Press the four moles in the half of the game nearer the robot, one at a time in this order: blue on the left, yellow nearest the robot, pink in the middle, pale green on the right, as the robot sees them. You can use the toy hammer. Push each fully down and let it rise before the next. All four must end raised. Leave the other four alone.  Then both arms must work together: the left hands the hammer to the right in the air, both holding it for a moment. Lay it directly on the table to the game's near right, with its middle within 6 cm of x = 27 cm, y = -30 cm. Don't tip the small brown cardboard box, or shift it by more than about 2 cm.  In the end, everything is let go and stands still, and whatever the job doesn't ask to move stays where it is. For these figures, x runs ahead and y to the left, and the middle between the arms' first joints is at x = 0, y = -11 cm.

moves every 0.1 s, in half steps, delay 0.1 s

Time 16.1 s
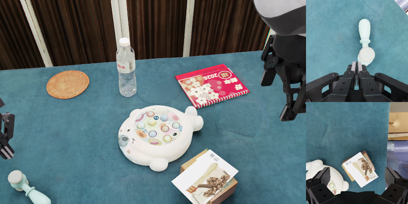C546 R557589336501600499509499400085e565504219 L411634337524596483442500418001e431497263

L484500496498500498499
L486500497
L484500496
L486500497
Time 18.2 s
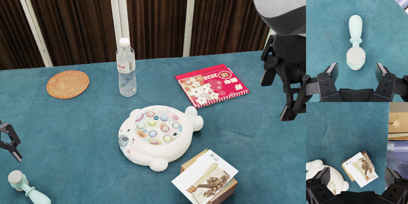C546 R557589336501600499509499400085e565504219 L409645332526595481442500419060e428499269

L508526499
L506522497
L509528495
L508526497
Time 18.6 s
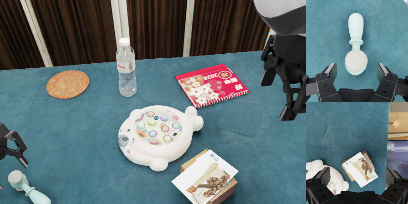C546 R557589336501600499509499400085e565504219 L410651331526595482442500418062e427501273

L506516501
L502510500
L502512498
L504512498
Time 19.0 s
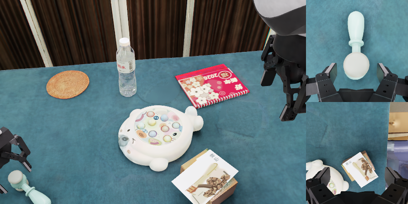C546 R557589336501600499509499400085e565504219 L411654331526595482442500418062e427502276

L506514497
L504514498
L502508500
hold
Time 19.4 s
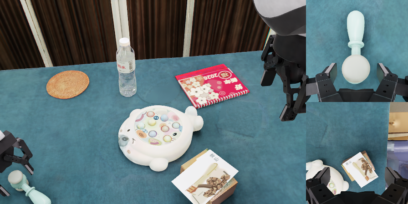C546 R557589336501600499509499400085e565504219 L412657330526595482442500418062e426503278

hold
hold
hold
hold
